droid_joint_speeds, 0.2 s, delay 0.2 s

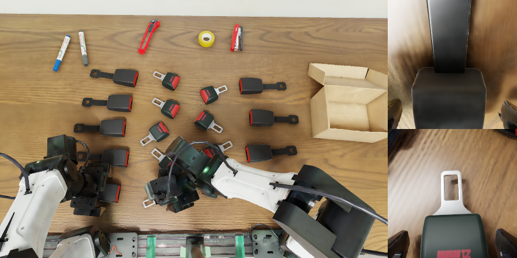R joints 54 102 46 -10 -33 -53, 131 82 24, -25 59 -77, 92 38 0, 70. L joints 13 72 29 -51 13 -68, 143 248 22, -3 -23 -97, 99 -13 0, 85. Camera 60 28 788, 33 -4 -94, -2 -100 3

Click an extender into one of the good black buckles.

[0.00, 0.00, 0.00, -0.01, 0.00, 0.00, 0.27, -0.01, 0.00, -0.01, 0.02, 0.04, -0.01, 0.11]
